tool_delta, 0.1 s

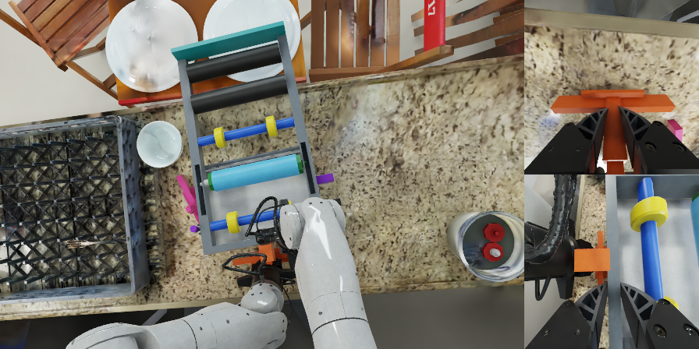R -59 940 -149, -28 93 -25, -19 20 96, 16. L -105 1042 -228, -5 97 24, -98 0 -19, 24. Camera 1101, -12 99 0, 99 12 0

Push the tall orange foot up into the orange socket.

R500500500500500500484 L501487501501501499476
